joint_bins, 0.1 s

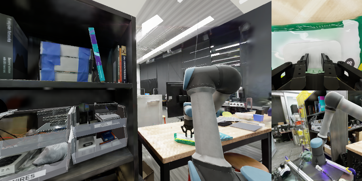R joints -229 -67 103 -127 -90 5, 488 -352 51, 1 -2 -100, -80 -60 0, 26. Camera -71 473 459, 89 -45 2, -45 -89 -1

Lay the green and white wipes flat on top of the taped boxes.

126 125 132 127 128 134 79
